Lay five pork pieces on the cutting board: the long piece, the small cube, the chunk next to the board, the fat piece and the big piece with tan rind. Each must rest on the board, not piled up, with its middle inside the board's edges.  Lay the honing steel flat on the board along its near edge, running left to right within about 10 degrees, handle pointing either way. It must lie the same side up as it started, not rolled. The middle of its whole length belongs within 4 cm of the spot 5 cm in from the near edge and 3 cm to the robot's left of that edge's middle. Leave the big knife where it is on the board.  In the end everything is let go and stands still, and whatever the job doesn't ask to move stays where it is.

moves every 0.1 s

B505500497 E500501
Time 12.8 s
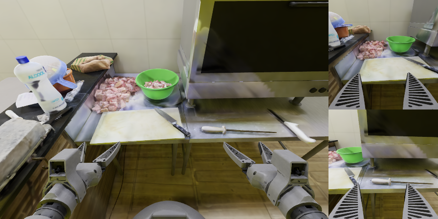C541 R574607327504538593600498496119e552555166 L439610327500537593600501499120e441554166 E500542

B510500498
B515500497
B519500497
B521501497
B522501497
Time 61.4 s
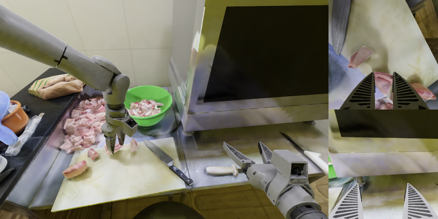C542 R574612325502538593600498498119e555560163 L443643337481597488454480414050e423493304 E500542

L500519499
L500507500
L500501502500501500520
L500501502500501500520
L500501502500501500519
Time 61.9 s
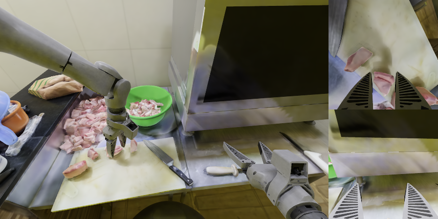C542 R574612325502538593600498498119e555560163 L443646337481597487454479414066e424496305 E500542

hold
hold
hold
hold
L502482503
L504464505
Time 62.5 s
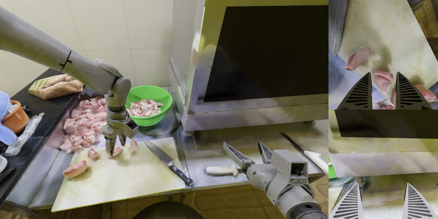C542 R574612325502538593600498498119e555560163 L443642337480597487453478415068e423494305 E500542

L490468511503501501481
L474481512504501503481
L466488512504502504492e497487490
L467492513503503504500e498490492
L467495515504503504500
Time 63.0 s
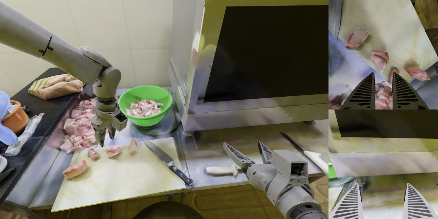C542 R574612325502538593600498498119e555560163 L432635342475596492451480415048e422487300 E500542

L466497514504502504500
L478498509503501503500
L478498510503502503500
L470499511504502503500
L465498512504502503500e484503492
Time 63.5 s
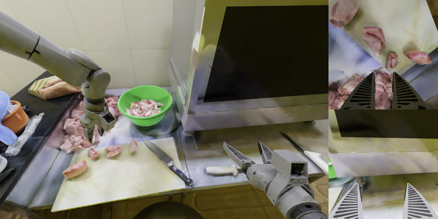C542 R574612325502538593600498498119e555560163 L417634347468595498449480416048e419487298 E500542

L478498509503501502500e484505493
L477499506502501502500
L470500509503502504500
L467499511503502504500
L479499509502501502500e485507493
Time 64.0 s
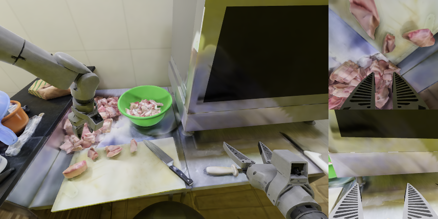C542 R574612325502538593600498498119e555560163 L401633352461592504447481418048e414488295 E500542

L482499507502501501500e482509492
L482502503502500501500
L483501502501500502500
L487499505502501501500
L489499505e486508493
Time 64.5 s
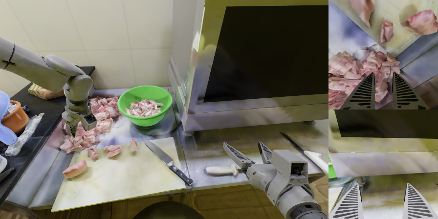C542 R574612325502538593600498498119e555560163 L394633355459591507445482418048e409491293 E500542

L491499504501500501500e484510492
L493502500
L494503498
L494501500501500501500
L493501500
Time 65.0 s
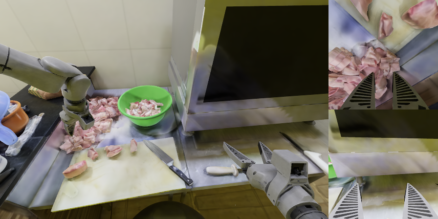C542 R574612325502538593600498498119e555560163 L390633356457590508446481418048e405494291 E500542

L494500501e490506494
L497499502e489507493
L499502498
L499502498
hold
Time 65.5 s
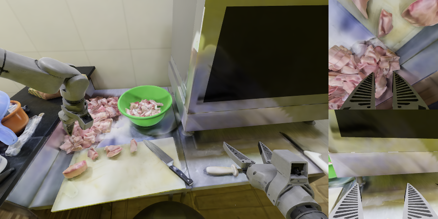C542 R574612325502538593600498498119e555560163 L389633356457590509446482418048e403495290 E500542

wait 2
L496511499
L492522498
L490527497
L490527497
L491523498
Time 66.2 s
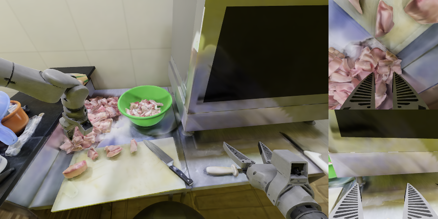C542 R574612325502538593600498498119e555560163 L385643355457590508446482418048e402501293 E500542

L493519499e494518502
L497510501e494513499
L498507495
L499502497500499500460
L500500499500499500460
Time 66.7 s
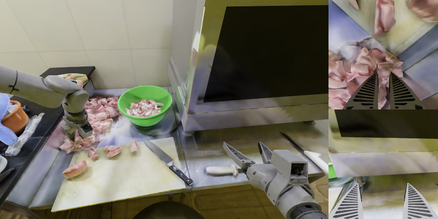C542 R574612325502538593600498498119e555560163 L384646356457590509446482418029e401505293 E500542

L500500499500499500472
L500500500500500500474
L500500500500500500474
L500500500500500500474
L505488498
L509476496
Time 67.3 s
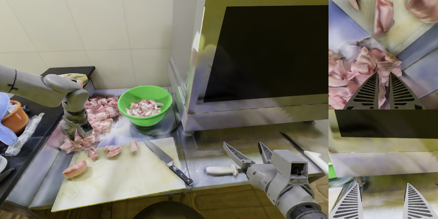C542 R574612325502538593600498498119e555560163 L385644355456590508446482418027e401503292 E500542

L515465495
L517461494
L511474498
L504490501
hold
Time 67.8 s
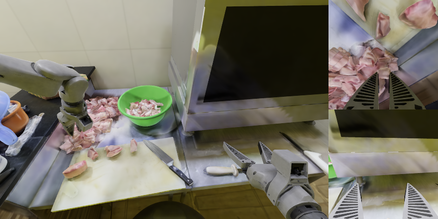C542 R574612325502538593600498498119e555560163 L390632354457590509446482418027e399497287 E500542

L500500498
L500500498
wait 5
R500502498499497499460 L513499492500498497490
R501505497499493499460 L527497485500496493490
R500505497499494499460 L524496488501497494490
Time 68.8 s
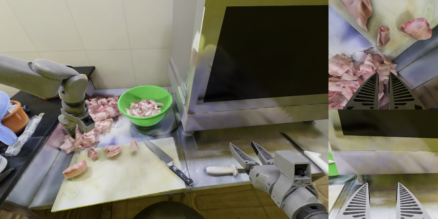C542 R574613324498539592600497503071e557561163 L396632349461592507448484416027e398496285 E500542

R500506498499493499480 L524496489501497494490
R500506498498491499488 L528496485501496493490
R501507497498490499500 L532495484501495492490
R500508497498490499500 L533495484501495491490e496494489
R501508497498491498500 L533496484501496491490e497494490
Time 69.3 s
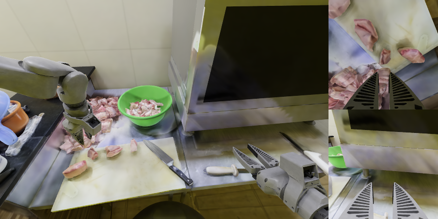C542 R575617323485542590598495519054e566564164 L410631340474596504453491412027e395496279 E500542

R500507497499491498500 L532494487502497492490
R500508497498490499500 L533496487502496492490
R501508497498490499500e529506506 L534500485501495492490
R501508497498490498500e528505506 L534500485501495491490
R500508497498490498500 L533504484501496491490
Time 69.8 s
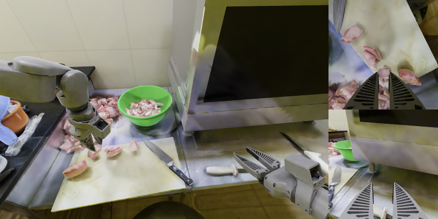C542 R575621321472546584593493535054e577567167 L426631332487599504459499409027e391497275 E500542

R501507498499490499500 L533505484501496491490e497503496
R501506498499490499500 L533506484501496492490e498503499
R502506498498490498500 L531505486501496493490
R501506498498490498500 L533507485501495492490
R501507497499490498500 L532509483500495491490
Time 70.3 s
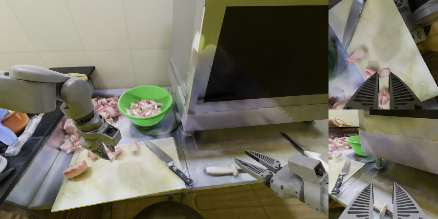C542 R575625319459550577586492551054e589570172 L443634324501600505466505406027e389501274 E500542

R502508497498488498500 L528516485500496493490
R503509496498486498500 L524522488500497494490
R502510496498485498500 L512528489499499497490
R503510497498485498500 L504529494e507506518
R503509497498485497500 L500518498e507500513
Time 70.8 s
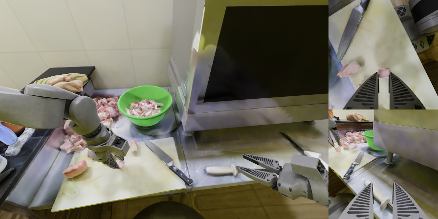C542 R576630316445554564572493569054e601572180 L451643320508600505471507405027e389506277 E500542

R503509497498485497500 L499507499
R504509497498485497500 L500501501501500500520
R504510497498485497500 L500501502501500500520
R503510497497485497500 L499485501501500500518
R502511496497485497500e530489529 L497470500
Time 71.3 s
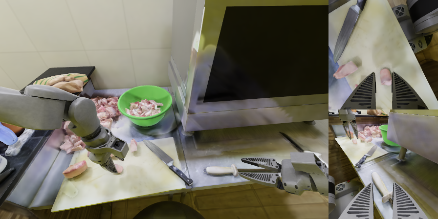C542 R577636313432560543550494587054e614573194 L450642317508600503470506405045e390505277 E500542

R502506499499491498500e524485518 L499474505
R501507496499492498500 L495477519e500486490
R501510493497490498500 L488478523e501484491
R501508496498490499500e519488522 L488478524
R502505499499491499500e520484524 L488483527
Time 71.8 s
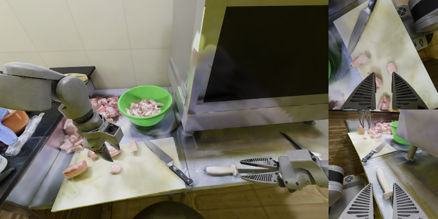C542 R578639312428562531535494593054e624568205 L446632325508600505470507405045e389499271 E500542

R502509495498490498500 L485489530
R501509494497490498500 L485491529
R502507497498490498500e515487527 L485493527
R502505498499490498500e515484528 L485493527
R502507496498490498500 L486494525
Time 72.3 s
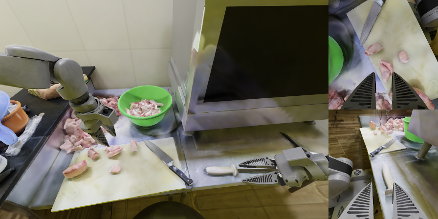C542 R579643309426566516519497598054e630562216 L438627340508599506470508405045e391497273 E500542

R501505497498494499500 L492497514
R502502501500496499500 L493498511
R501502499500496500500 L493497511
R501502499499495500500e504494514 L493497512
R501501501499496499500e504494513 L495498509
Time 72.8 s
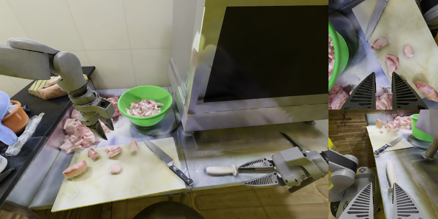C542 R579645308426567509511499599054e632561223 L435626346508599506470508405045e392496275 E500542

R501501500500497499500 L496498507
R500501499500498500500 L497498505
R500501499500498500500 L497499505
R500500500 L498499504
R500500500500498500500 L498499504
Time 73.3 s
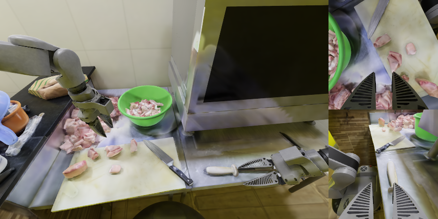C542 R579646307426567506507499600054e633560225 L433625349508600506470508405045e393495276 E500542

R500501499 L498499504
R500500501500498500500 L498499503
hold
hold
hold
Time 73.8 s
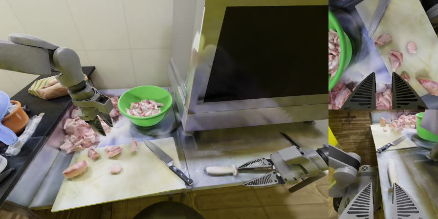C542 R579646308426567505506499600054e633559227 L432624351508600506470508405045e393495277 E500542

hold
R498497507
R496496513
R497496515500499499500
R499499514
R499500514e498510510
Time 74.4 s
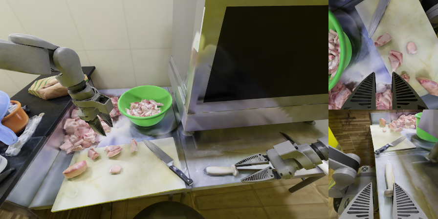C542 R578646311426568503504501600054e634558232 L432624350508600506470508405045e393495277 E500542

R499500514e496515507
R497498514
R498499510
R499501507500499500500
R500501507e497510506
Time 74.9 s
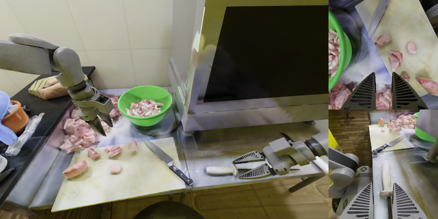C542 R577646315426567502504501600054e633562235 L432624350508600506470508405045e393495277 E500542

R500498510e497510505
R499500508
R500502503
R501501501
R502502500
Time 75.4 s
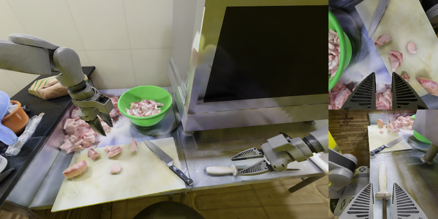C542 R576646318426567503504500600054e632565236 L432624350508600506470508405045e393495277 E500542

R502502499
R501502499
R501502499
R501502499
hold
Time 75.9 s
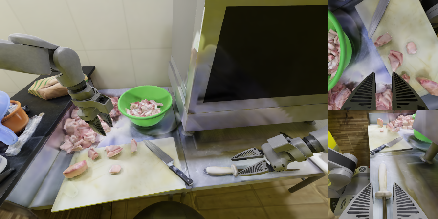C542 R576646318426567503504500600054e632565236 L432624350508600506470508405045e393495277 E500542

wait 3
R491507501500498500500
R483514502
R478512507502498500500
R478511508502498500500
R481510505
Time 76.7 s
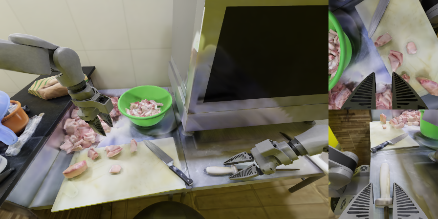C542 R569654317427568499500501600054e630570238 L432624350508600506470508405045e393495277 E500542

R484507506
R491504504
R496500503
R498499502501500501460
R499499501500500500460
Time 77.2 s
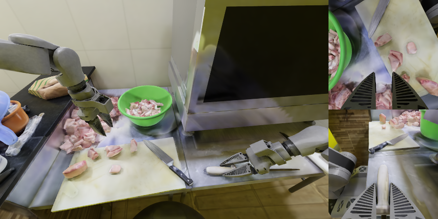C542 R566656318426568500500500600033e629572238 L432624350508600506470508405045e393495277 E500542

R500499501500500500465
R500499500500500500472
R499500500500500500472
R499500500500500500472
R500489500
R502478500
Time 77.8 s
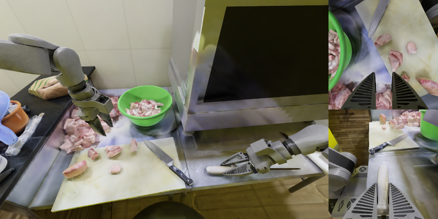C542 R566653318427568500500500600030e629571238 L432624350508600506470508405045e393495277 E500542

R503468500
R504466497
R502481495
R500499492
R499502496
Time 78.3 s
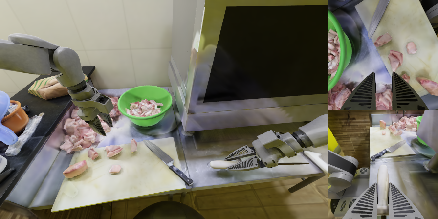C542 R567643318427568500500500600030e633562238 L432624350508600506470508405045e393495277 E500542

hold
hold
hold
R500498501
hold
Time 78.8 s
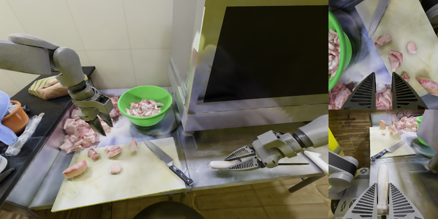C542 R567643318427568500500500600030e633562238 L432624350508600506470508405045e393495277 E500542

hold
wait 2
R485499498
R470499495500499500490
R472500493e496512495
R473500493e494516494
